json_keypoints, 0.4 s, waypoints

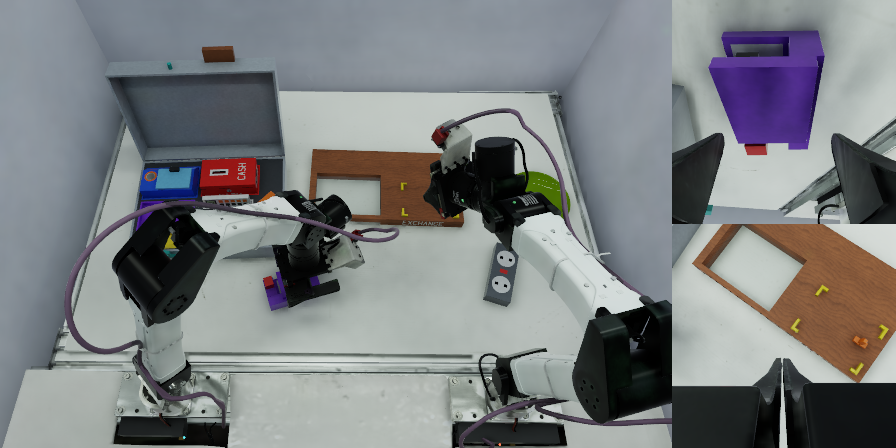R 340 -166 193, 64 50 -59, 57 -82 -7, 0. L 216 103 54, -1 1 -100, -95 -32 0, 87. Camera -166 6 976, 49 0 -87, 1 -100 0
{"right": {"points": [263.3, -226.1, 263.2, 334.6, -158.3, 193.8, 345.9, -174.7, 192.3]}, "left": {"points": [216.2, 102.1, 173.6, 164.7, 86.0, 53.7, 266.4, 120.0, 53.5]}}

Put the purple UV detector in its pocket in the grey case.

{"right": {"points": [263.3, -226.1, 263.3, 334.5, -158.3, 193.9, 345.9, -174.7, 192.4]}, "left": {"points": [217.8, 100.4, 152.3, 167.3, 83.8, 32.0, 269.3, 118.4, 32.5]}}
